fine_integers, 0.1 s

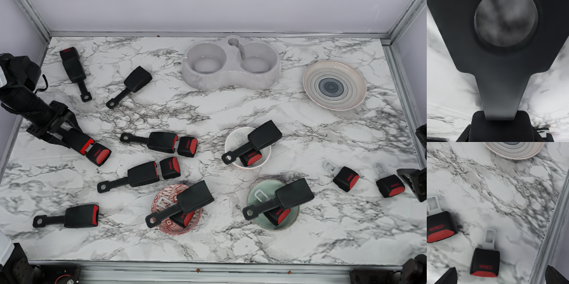R 239 -436 133, 62 16 -77, 45 -87 18, 79. L 352 388 30, -15 -38 -91, 87 -48 5, 48. Camera 1 -6 720, 44 2 -90, 1 -100 -1
23903,-43639,13333,28331,7879,10672,7922,35241,38791,3004,24616,14320,-4746,4844

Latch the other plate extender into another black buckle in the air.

21129,-44480,8234,29510,5107,12787,8014,32476,38146,2657,24446,14601,-6627,506
